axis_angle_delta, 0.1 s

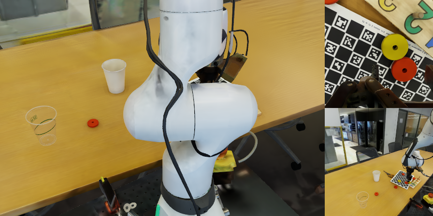R 350 -298 49, 0 0 -100, -56 83 0, 62. Camera -465 319 832, 69 -38 -62, -49 -87 -1

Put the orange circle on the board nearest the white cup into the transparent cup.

position: 0.1 0.2 0.0; rotation: -0.01 -0.20 0.98 0.2; gripper: 6.2
